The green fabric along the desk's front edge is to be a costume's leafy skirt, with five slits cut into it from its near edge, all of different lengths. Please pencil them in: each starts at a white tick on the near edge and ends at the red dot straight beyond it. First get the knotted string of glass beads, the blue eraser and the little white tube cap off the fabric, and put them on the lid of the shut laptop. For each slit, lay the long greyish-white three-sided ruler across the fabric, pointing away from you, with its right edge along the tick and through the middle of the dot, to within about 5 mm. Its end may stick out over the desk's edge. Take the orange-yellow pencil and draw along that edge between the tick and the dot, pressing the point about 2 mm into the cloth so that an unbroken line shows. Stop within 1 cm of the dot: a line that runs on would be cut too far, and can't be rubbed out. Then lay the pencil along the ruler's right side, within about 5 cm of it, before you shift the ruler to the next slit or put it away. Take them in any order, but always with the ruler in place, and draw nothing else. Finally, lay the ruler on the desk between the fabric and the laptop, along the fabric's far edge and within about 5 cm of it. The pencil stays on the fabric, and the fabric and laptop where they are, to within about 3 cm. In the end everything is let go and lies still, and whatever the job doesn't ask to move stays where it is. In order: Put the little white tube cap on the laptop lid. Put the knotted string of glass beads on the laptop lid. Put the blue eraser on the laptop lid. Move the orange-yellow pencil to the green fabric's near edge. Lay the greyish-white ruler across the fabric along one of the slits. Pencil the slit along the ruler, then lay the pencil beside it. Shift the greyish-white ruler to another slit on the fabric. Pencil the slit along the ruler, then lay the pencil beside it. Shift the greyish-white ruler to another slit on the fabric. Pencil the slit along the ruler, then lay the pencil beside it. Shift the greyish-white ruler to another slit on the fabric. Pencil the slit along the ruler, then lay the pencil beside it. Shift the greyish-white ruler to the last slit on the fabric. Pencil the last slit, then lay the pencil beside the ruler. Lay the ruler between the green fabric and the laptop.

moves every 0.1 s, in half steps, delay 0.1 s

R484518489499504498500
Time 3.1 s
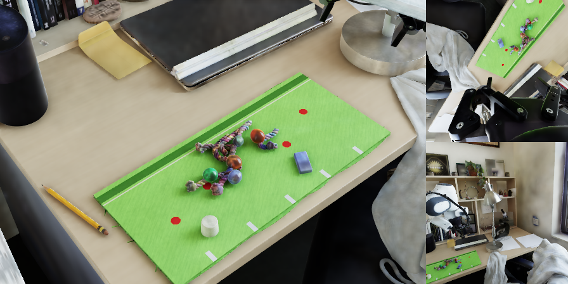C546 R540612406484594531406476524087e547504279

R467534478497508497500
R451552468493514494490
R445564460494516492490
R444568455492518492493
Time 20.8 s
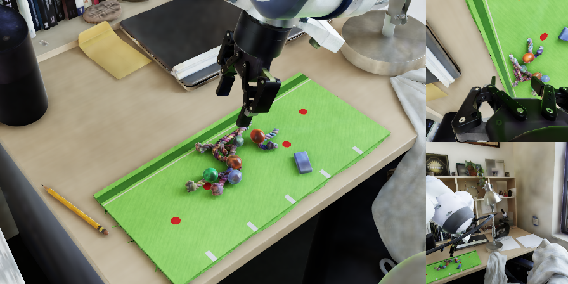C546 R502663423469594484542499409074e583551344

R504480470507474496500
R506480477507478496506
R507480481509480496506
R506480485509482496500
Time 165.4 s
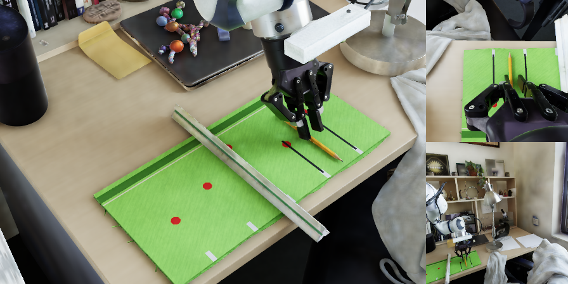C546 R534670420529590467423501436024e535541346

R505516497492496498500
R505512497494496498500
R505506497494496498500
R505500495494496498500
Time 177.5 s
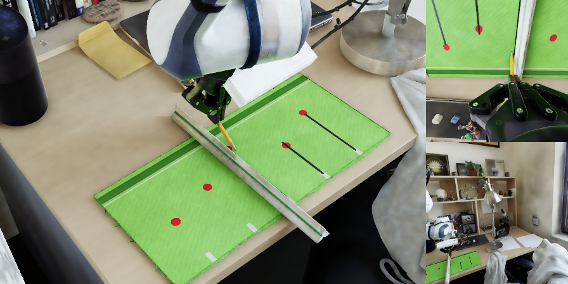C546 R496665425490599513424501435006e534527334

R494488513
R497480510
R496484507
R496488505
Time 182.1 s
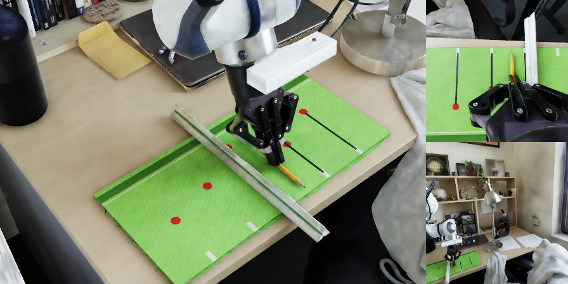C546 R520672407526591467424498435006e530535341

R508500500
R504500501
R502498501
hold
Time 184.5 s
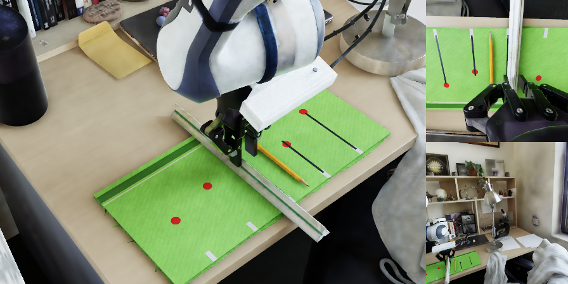C546 R507669406504600498424502435027e533522329

R500510492504498509500
R500512492504498509500
R498508493504498509500
R497506495502498507500
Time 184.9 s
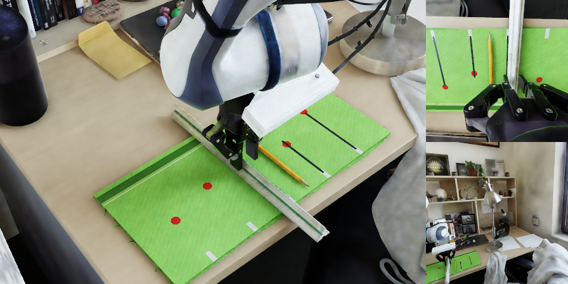C546 R507670405503600499423502436027e533522329

R497502495502498507500
R497500495502496507500
R497500497502496507500
R497500497502498507500
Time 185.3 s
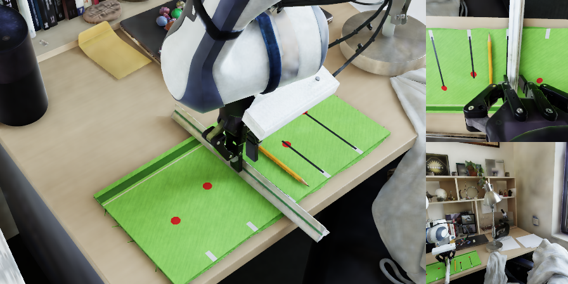C546 R507671405502600499424501436027e533523329

R499500496502498507500
R501498496
R501496496
R501496498
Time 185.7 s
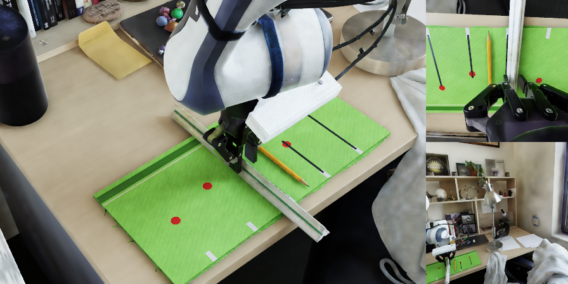C546 R507671405499600500424500435027e534523329

R501494498
R501494498
R501494498
R501494498
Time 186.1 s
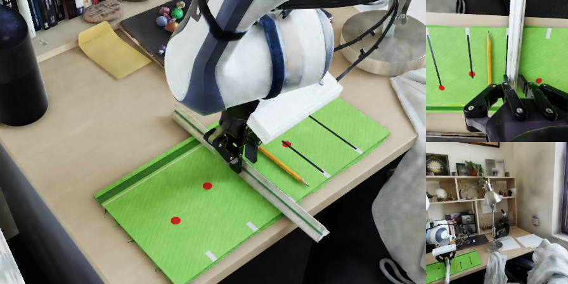C546 R507671405499600500424499435027e535522329

R501496498
hold
hold
hold
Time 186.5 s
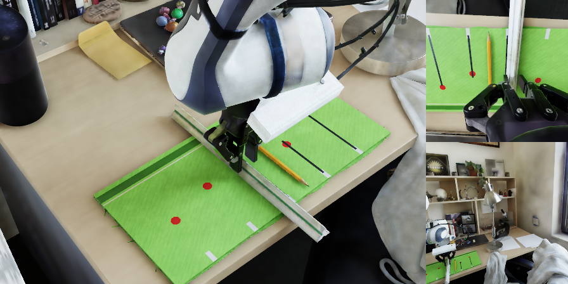C546 R507670405499600500424500435027e535522329

hold
R500502500499500498473
R500502500499500498473
R500502500499500498476
R500500500499500498487
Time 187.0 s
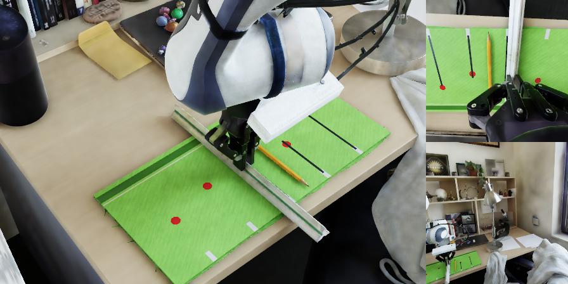C546 R507670405499600500424500435009e535522329

hold
hold
R490476493
R481450484
R461454468
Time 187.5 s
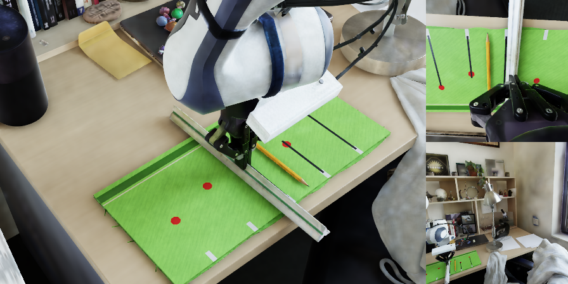C546 R506670404499600500425499434004e534521328

R449466459
R447484450
R456498450
R472500465
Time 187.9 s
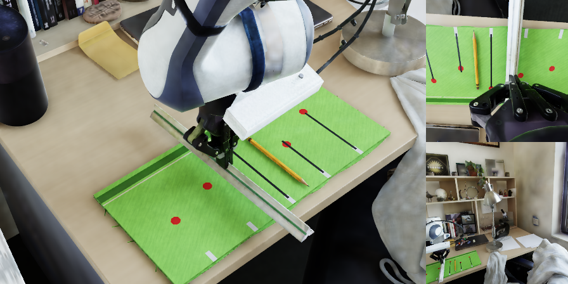C546 R498665399500600499425499433004e533519323

R482506476
R487510486504504501496
R489514489506504502496
R488516492506504502497
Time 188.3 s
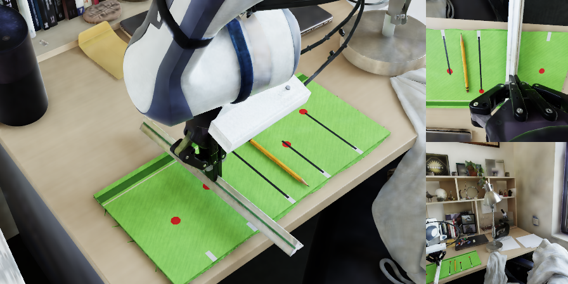C546 R495666394501600498425499434004e531518322

R487518494506504502496
R487518496
R486520498
R486522498
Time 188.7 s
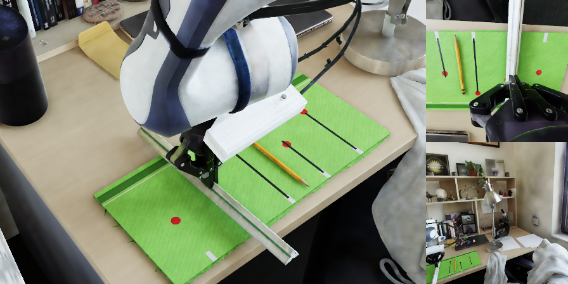C546 R494667392500600498425499434004e530518322

R489518501
R493516504
R494512507
R495510509
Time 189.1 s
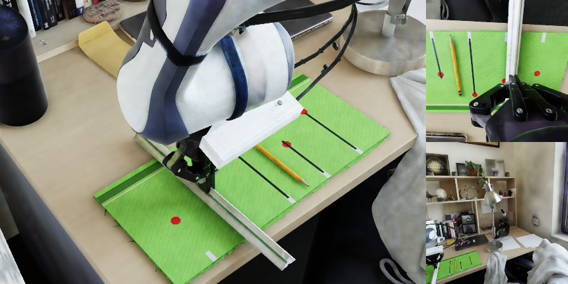C546 R493669391500600498425499434004e530519323

R495510509
R495510509
R496510505
R499508504
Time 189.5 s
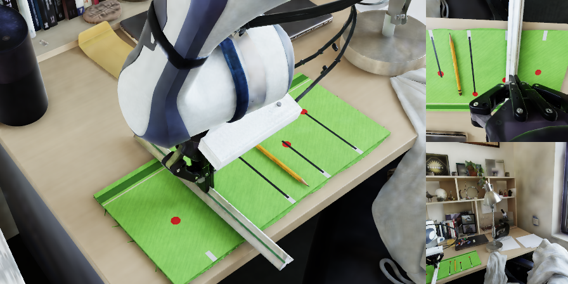C546 R492669392500600500424500435004e530519323

R499504502
hold
hold
hold
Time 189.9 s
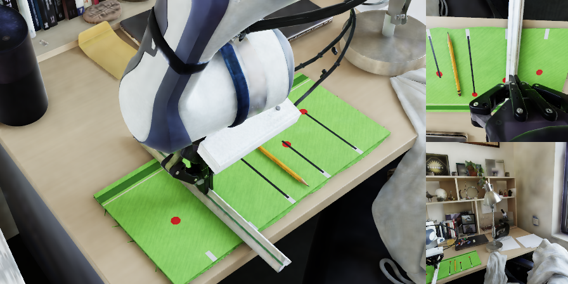C546 R492670392500600500424500435004e529520324

R502498501500500500520
R502498501500500500520
R502498501500500500518
R502498501500500500508
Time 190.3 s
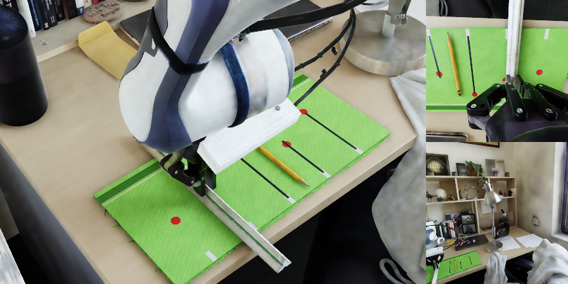C546 R492670392500600500424500435020e529520324

R511472505490500491500
R520448510478500483500
R545448525473500478500
R565454541473500476500
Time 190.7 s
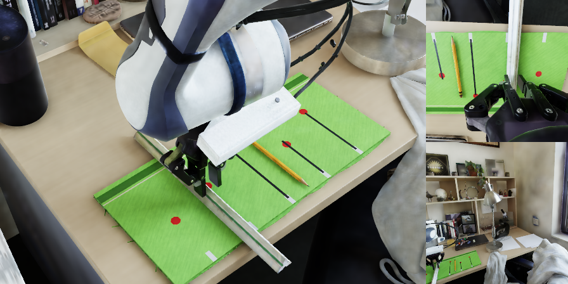C546 R494668392504600495424500435024e530519324

R580472547475500478500
R586490549472498480500
R584504550472496480500
R579510553472496482500
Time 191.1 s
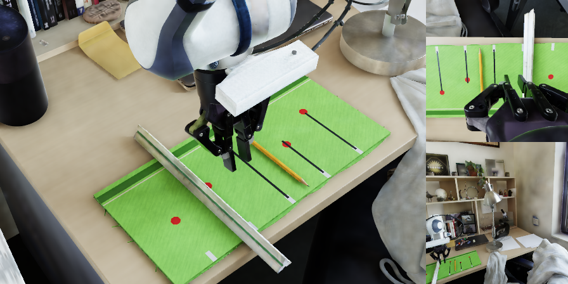C546 R508661399517597482422502437024e531521326

R551512541477496487500
R542524537478494488500
R535530531478494488500
R532534528478494488500
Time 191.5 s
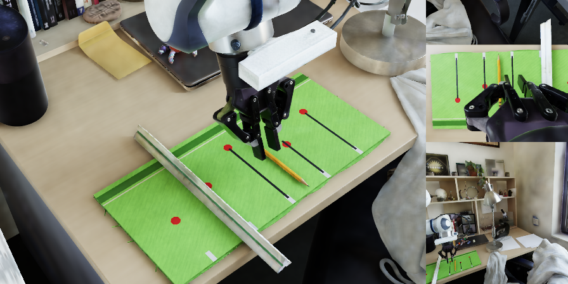C546 R516663403523594474422502437024e531526332

R528532526480494490500
R520526524483494493500
R510524517487494496500
R503522511490496497500
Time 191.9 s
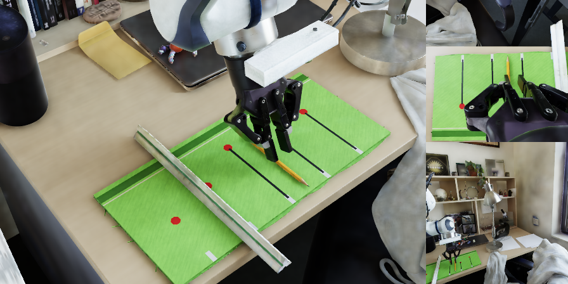C546 R521667406528590468422502437024e530532338

R500522506490496499500
R499520504492496500500
R499520504492496500500
R499520502492496500500
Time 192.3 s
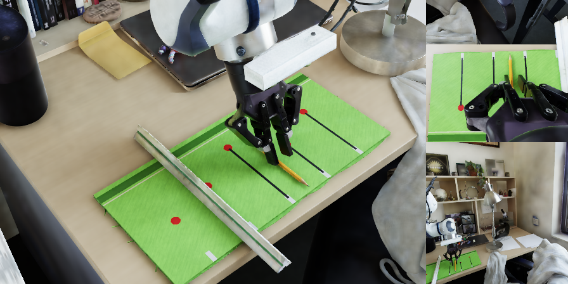C546 R521670407529590467422502437024e529534340

R499518502492496500500
R499512502494496500500
R499506504494496500500
R499502504494496500500
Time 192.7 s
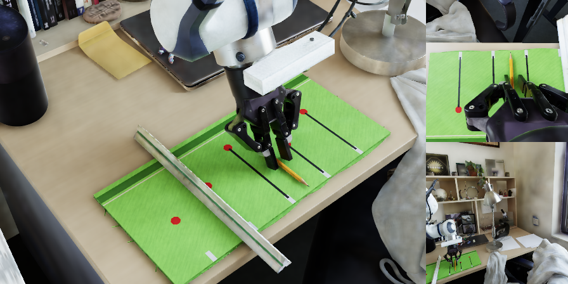C546 R521672407529589466422501437024e529536342

R499502504494496500500
R499502502494496500500
R498502501496496501500
hold
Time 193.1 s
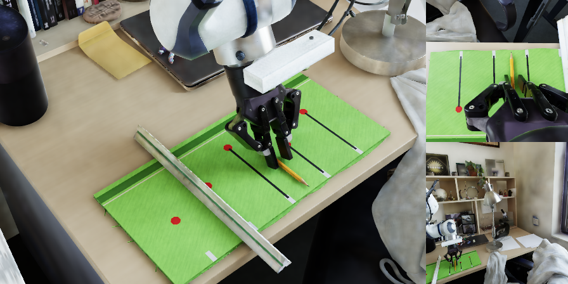C546 R521672407530589465423501436024e529537342

hold
hold
R497500497
R497500497
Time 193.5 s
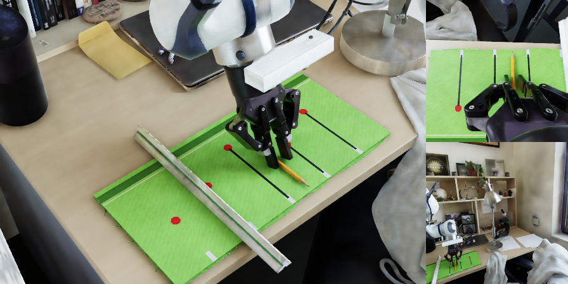C546 R521673407530588464424500435024e528538343

R497500497
R497500497
hold
hold
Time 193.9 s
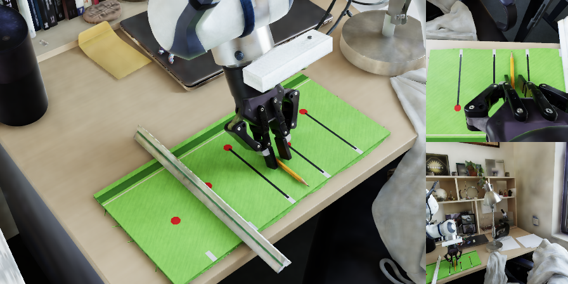C546 R521673407530588464424500435024e528538343

hold
hold
R501500498500500500476
R501500498500500500476
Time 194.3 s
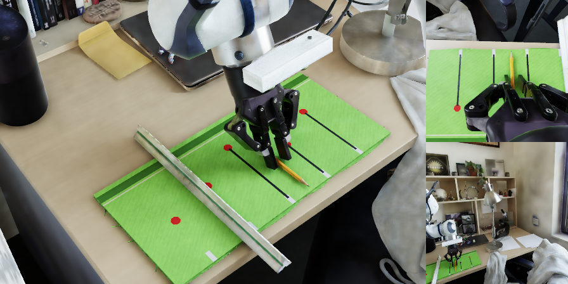C546 R521673407530588464424500436020e528538343

R501500498500500500480
R501500498500500500490
R501500498500500500494
R501498498500500500494
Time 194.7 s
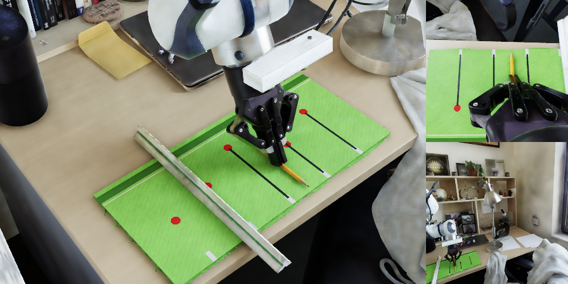C546 R521673407530589464424500436006e528537342

R499470496509500507494
R498440493515500513494
R487432472527500522494
R479430449534500528494
R472444422538498534494
R467456404540498534494
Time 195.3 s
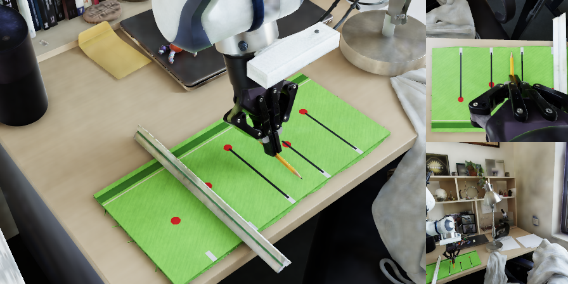C546 R517666407521595475424500436006e531528335

R463464394540498536494
R461466394540500534494
R477470419530500525494
R481472428527500522494
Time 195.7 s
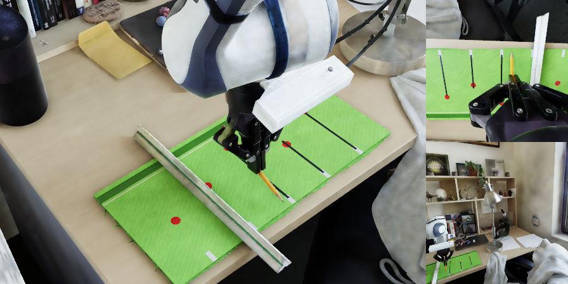C546 R510664395505600493424499435006e535517321

R479474442528498520494
R478478450526498520494
R480490467519498514494
R486498484512498508494
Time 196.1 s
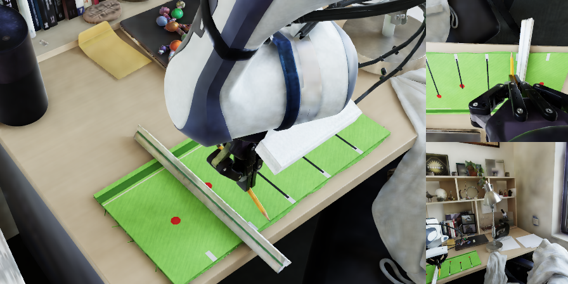C546 R506662387494600505424499435006e537512313

R486502498509498505494
R490500506507500504494
R487502509
R486506513
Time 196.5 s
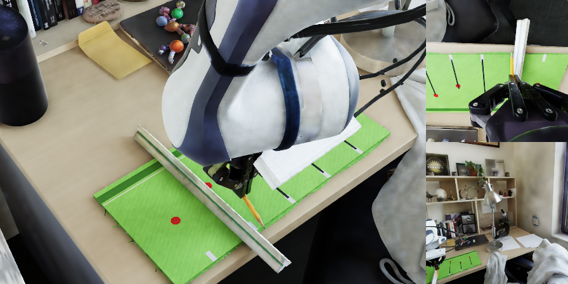C546 R505663385493599508424499435006e537512312

R486506513
R483506516
R480506519
R480504521
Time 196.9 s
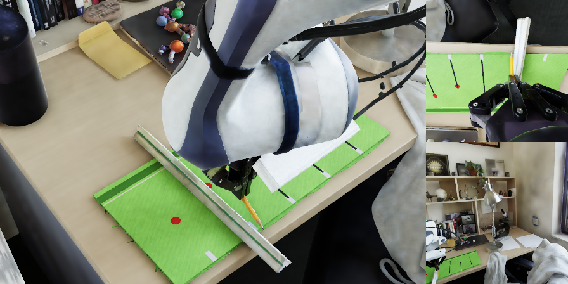C546 R505664385492599508424499435006e537512313

R480502519
R481502517
R481500516
R482500514
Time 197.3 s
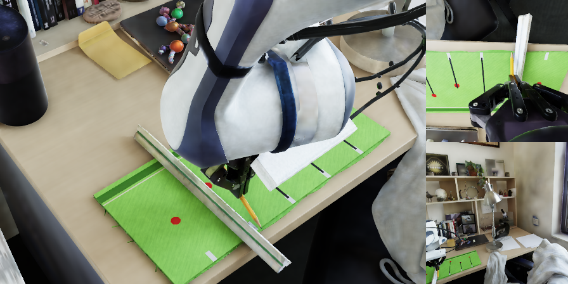C546 R504665386492599508424499435006e536513314

R484498514
R484498512
R487500511
R492500506
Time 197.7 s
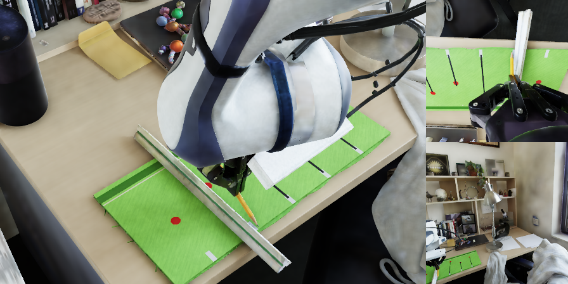C546 R503664387492599509424499435006e536513314

R497500503
R501500502
R504500501
R504500501
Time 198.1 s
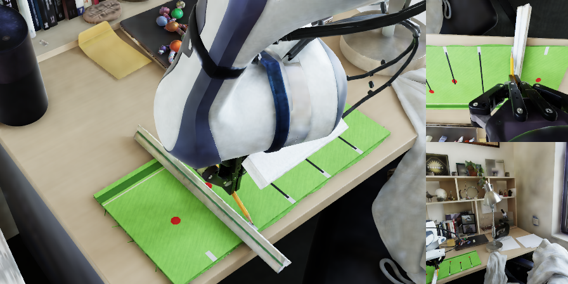C546 R501664388491599510424500435006e536513315

R504500501
hold
hold
hold
